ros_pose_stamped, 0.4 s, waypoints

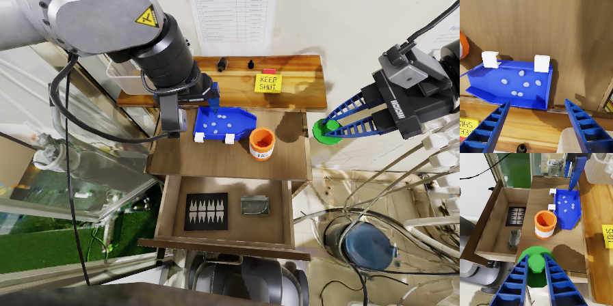R 345 -154 109, -12 76 -64, 99 16 0, 22. L 417 138 47, 9 -7 -99, -10 99 -8, 79. Camera 135 -10 444, 39 13 -91, 10 -99 -9
right_pose: {position: {x: 0.3453, y: -0.1535, z: 0.1088}, orientation: {x: -0.588, y: -0.688, z: -0.274, w: 0.324}}
right_gripper: {position: 0.0219}
left_pose: {position: {x: 0.4173, y: 0.1378, z: 0.0470}, orientation: {x: -0.051, y: 0.997, z: -0.036, w: 0.041}}
left_gripper: {position: 0.0791}

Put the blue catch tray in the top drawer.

right_pose: {position: {x: 0.3451, y: -0.1537, z: 0.1088}, orientation: {x: -0.588, y: -0.688, z: -0.275, w: 0.325}}
right_gripper: {position: 0.0000}
left_pose: {position: {x: 0.4213, y: 0.1498, z: 0.0469}, orientation: {x: -0.011, y: 0.997, z: -0.009, w: 0.077}}
left_gripper: {position: 0.0803}
